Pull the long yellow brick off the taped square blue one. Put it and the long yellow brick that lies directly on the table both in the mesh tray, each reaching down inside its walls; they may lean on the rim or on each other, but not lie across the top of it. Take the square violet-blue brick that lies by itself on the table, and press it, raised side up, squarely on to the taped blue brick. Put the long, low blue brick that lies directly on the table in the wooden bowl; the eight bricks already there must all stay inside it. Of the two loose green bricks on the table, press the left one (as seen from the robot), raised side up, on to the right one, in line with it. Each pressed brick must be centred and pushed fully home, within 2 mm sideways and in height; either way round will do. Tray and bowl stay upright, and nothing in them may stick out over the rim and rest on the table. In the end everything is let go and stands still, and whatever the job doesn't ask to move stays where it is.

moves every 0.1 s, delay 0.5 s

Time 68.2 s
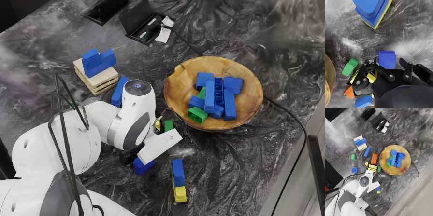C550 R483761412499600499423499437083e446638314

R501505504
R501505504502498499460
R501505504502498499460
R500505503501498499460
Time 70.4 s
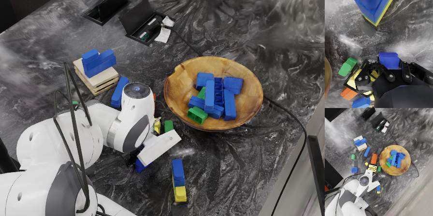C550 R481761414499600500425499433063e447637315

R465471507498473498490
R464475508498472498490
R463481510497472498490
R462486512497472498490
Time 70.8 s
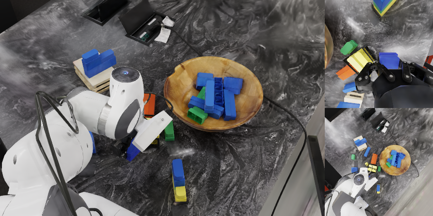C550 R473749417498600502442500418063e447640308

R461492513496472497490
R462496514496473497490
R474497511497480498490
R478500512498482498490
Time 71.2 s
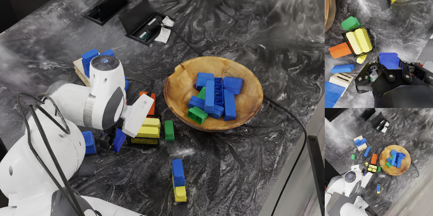C550 R461743420497600503467502406063e450640305

R483502513499484498490
R484503513499484497490
R487501512499488497490
R491502510499490498490
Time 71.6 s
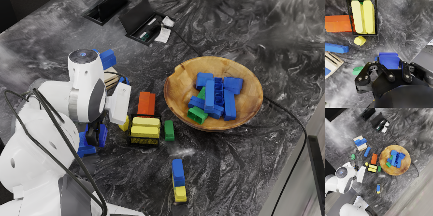C550 R447742423498600501494501400063e453638308

R495502509499493498490
R498503508500494498490
R499503508500495497490
R499502508500496497490
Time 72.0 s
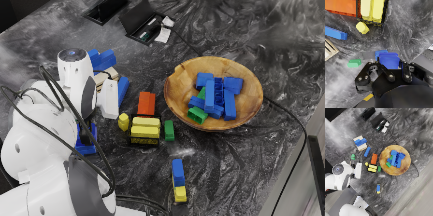C550 R440744425497600500510500401063e455636314

R499501507500496497490
R499501507500496497490
R501499507500497497490
R502497507500498498490
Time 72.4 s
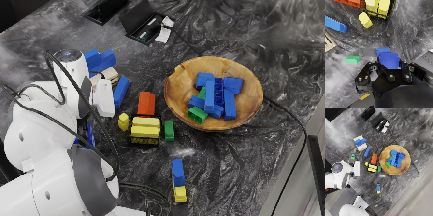C550 R437747427497600499517500402063e456634318

R504495506
R505494506
R505493505
R505493505
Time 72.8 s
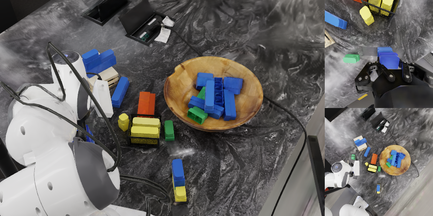C550 R435749427497600499521500402063e456634320

R505493505
R505495503
R504497500
R502499498
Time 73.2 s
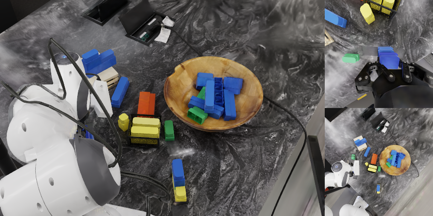C550 R434750427497600499522500402063e456634322

R501500497
R500500498
hold
hold
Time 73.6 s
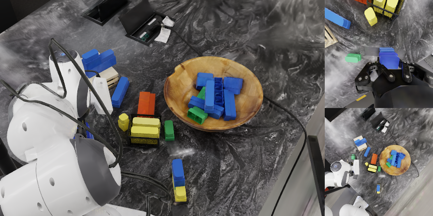C550 R435748429499600500523501403063e457633322

hold
hold
R501504499501499499490
R503508498501499498490
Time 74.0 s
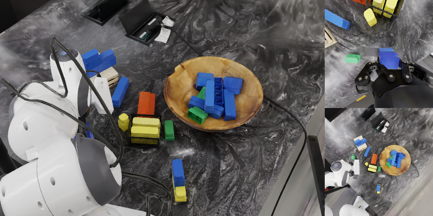C550 R436748429499600499523500403063e457633322

R502508498
R502508498
R501507498
R501505499
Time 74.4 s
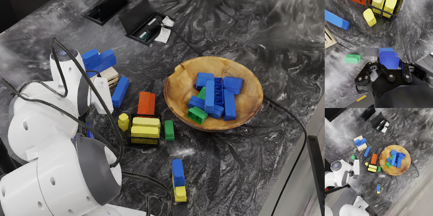C550 R436748429499600499522499403063e457633322

R501505499
R501505499
R501506500
R502507500
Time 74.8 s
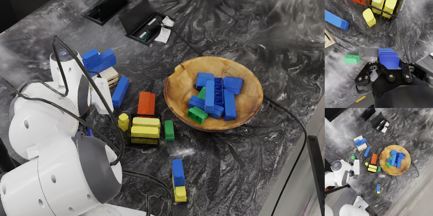C550 R436749428500600498523498403063e457633323

R502509501
R501510501
R501513500
R502517499
R502521496
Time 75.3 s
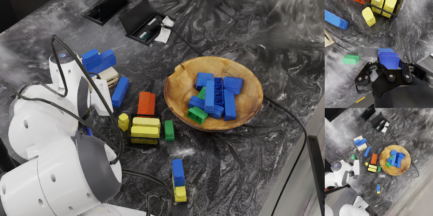C550 R436750428500600499523499403063e457633323

R502525493
R503527491
R503526490
R504525489
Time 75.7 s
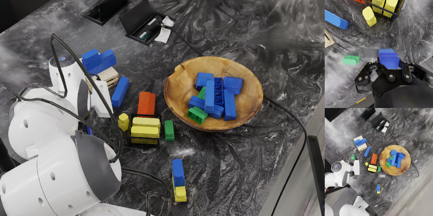C550 R436752429501600501523500403063e457633323

R504522489
R504525488
R504528487
R505530486497500500490
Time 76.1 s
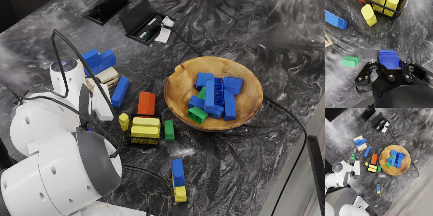C550 R436755429501600502523502403063e457633325

R505533485497500500490
R505533485497500500490
R505532485497500500490
R505532485496500500490
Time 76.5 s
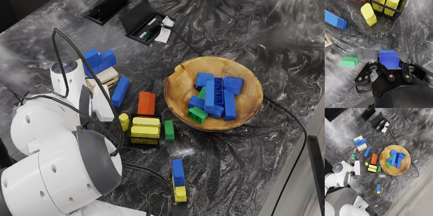C550 R436756429501600502523502403063e457633325

R505532485496500500490
R505532485496500501490
R505532485496500501490
R505532485496500501490
R505532485496500501490
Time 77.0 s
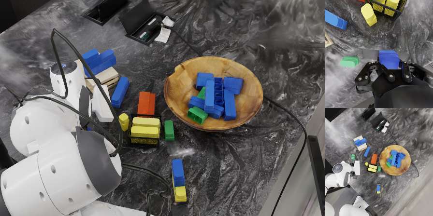C550 R436756429501600503523503403063e457633325

R506535483495500500490
R506537482494500500490
R507539480494500500490
R507541479493500500490
R507541479493500500490
R507541479493500500490
R507541479493500500490
R507541479493500500490
R507541479493500500490
R507541479493500500490
R507541479493500500490
R507541479493500500490
R504521489494500500490
R500501499496500501490
R500500499496500501515
R500498499496500501515
R500490499496500501515
R500482500496500501509
R500468501
R501458501
R501457503500504501500
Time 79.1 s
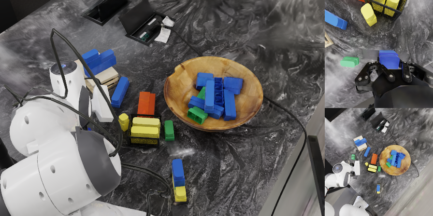C550 R436756429501600503523503403066e457633325

R500461504501509502500
R497470507502516504500
R494477510502521506500
R490483513502524507500
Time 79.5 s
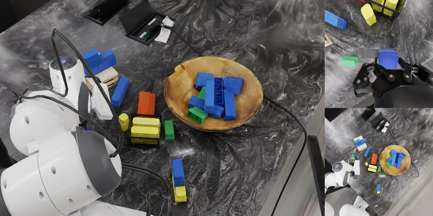C550 R436753429501600500522500403078e457633324

R488486516503526508500
R486490519503527509472
R484492521504527509472
R484495522504527509475
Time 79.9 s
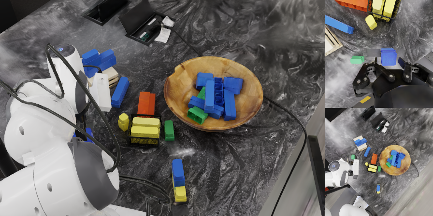C550 R436744431500600503513503401078e456634320

R483497524504527509485
R483499524504527509495
R483499525504527509500
R483500525504527509500e501497517
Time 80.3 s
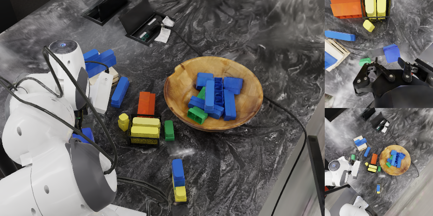C550 R434741436496600506487506401070e455634320

R483500525504527510500e501497517
R483502525504527510500
R483503525504526510500
R484504525504526509500
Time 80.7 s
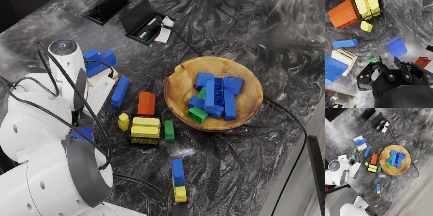C550 R431741441493599513461509408049e453634322

R484504525504527509500
R485505524504527510500
R486506524504527510500
R487508523504527509500
